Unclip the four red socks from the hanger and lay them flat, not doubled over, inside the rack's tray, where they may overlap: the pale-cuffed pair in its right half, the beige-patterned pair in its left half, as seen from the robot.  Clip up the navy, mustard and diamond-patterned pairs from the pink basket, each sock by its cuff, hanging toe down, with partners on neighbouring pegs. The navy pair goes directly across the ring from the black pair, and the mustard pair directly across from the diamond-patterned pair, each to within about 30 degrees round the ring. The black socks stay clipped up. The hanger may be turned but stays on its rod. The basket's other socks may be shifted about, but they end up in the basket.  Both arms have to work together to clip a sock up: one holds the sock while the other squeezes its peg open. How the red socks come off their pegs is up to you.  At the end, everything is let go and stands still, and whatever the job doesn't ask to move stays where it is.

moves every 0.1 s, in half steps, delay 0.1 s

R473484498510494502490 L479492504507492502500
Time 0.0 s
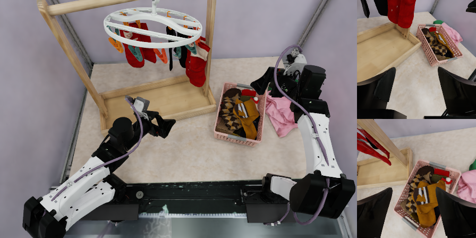C561 R574671380463537585589539523088 L481680350563512576576471442087

R449466495520488503490 L459486506515484505500
R431454493527484505492 L445480508521480505500
R422430496538480506489 L432476515527474508500
R422418499542482507489 L426476520528472509500
R428420502542484507492 L430480519527472511500
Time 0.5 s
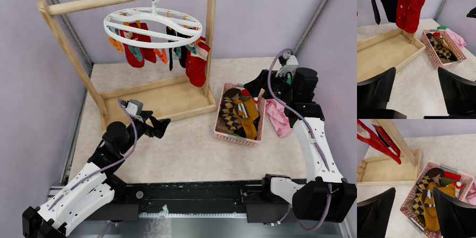C561 R564669378454530584586538534072 L475677350558506581580476445087

R425422502542484507489 L429476517529472511500
R426420500544484509490 L429470517531470510500
R431420502542486510492 L430466519531472510500
R429416500543486511489 L427462519534472510500
R428414499545486510489 L427458519534472510500
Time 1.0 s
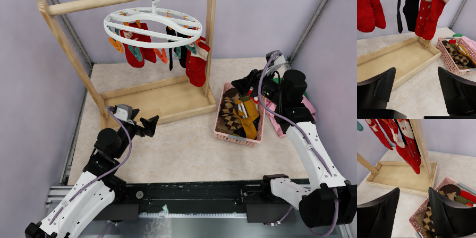C561 R547659377440511580578533554056 L462675352543495590589488457087

R429416498543486511492 L432460515534472510500
R429418498543486511500 L435458512534474510500
R429420500543486511500 L433454511535474508500
R432428501539486510500 L432454512535474508500
R429426500541486511500 L453460508528482507500
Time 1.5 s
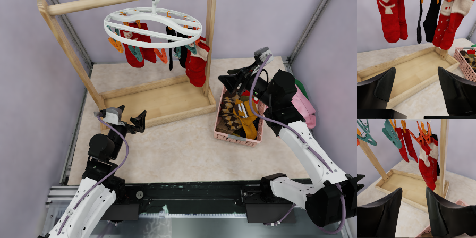C561 R534649375431493572569524568048 L451672355529485595596497471087

R429420498542486513500 L480466502521492505500
R432414498543486511500 L497470497515500505500
R431406493546486511500 L500476497514502503500
R434396494551488513500 L500480497511502503500
R437390491549488514500 L500480497510502502500
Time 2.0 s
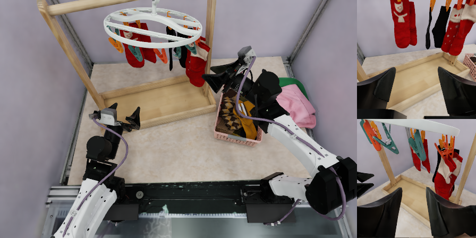C561 R517644375422480559557515580048 L446669356523478595597500476087

R458402493542492513500 L499484499508500503500
R466410493536494513500 L499488499
R473418492535494511500 L499494499
R468422489532494511500
R471430489531494510500
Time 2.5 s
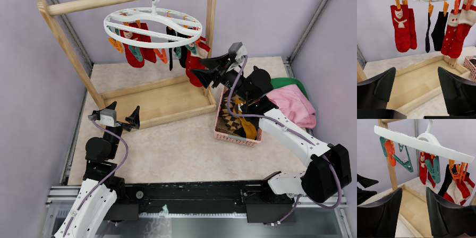C561 R509637375420469551552506585048 L446667356524474594597502476087

R475436488527494508500 L500504500
R482438489525496509500 L500504503
R483440488524496508500 L500504503
R483442488521496508500 L500506503
R482446489521494508500 L500504503
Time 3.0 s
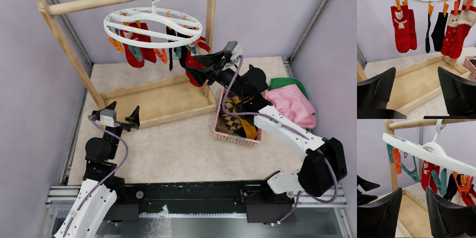C561 R504633375419464546549500587048 L446667355524474594597503476087

R485448490520496506500 L500504503
R489454491517496506500 L501504501
R493456490514498506500 L500504500
R496456490514498506500
R497458491514500506500
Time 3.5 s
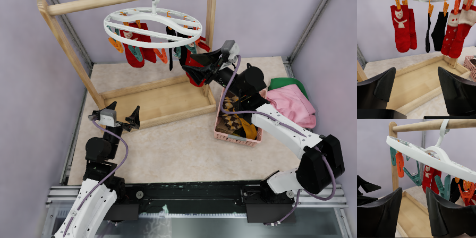C561 R503631375418463543548498588048 L446667356524475594597503476087

R497458491514500506500
R497460491514500506500
R499464493511500506500
R502478496507500504500
R500492500
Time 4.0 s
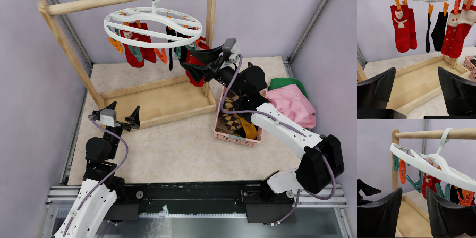C561 R502626373419458541547494588048 L446667356524475594597503476087

hold
R500504503
R500504503
hold
hold
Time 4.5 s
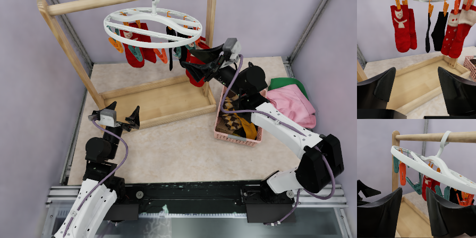C561 R502626374419457540547494588048 L446667355524475594597503476087

R485516511497502500508
R475528518494504500508
R472532520494506500506
R471520522496506501500
R477502522500506503500
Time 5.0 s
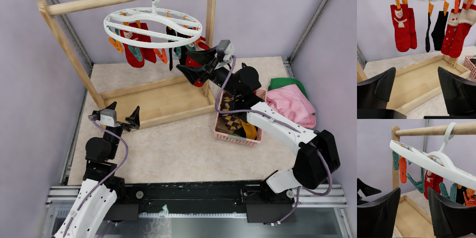C561 R497631375418460541547496588055 L446667355524475594597503476087

R480488519501506504500
R488486514501506504500
R491488511501506504500
R493490512
R490490515
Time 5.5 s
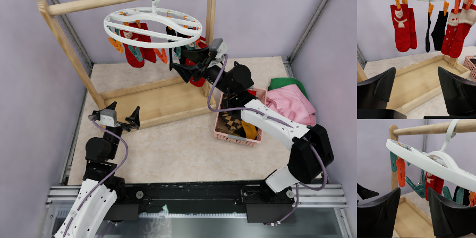C561 R494630377419459542548496588055 L446667355524475594597503476087

R487494515
R488494514
R491496511
R494496508
R498500507
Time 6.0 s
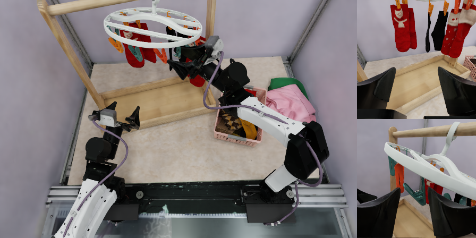C561 R491628379420458542548496588055 L446667355524475594597503476087

R500502506
R501504507
R501504507
R501504504
R500504503
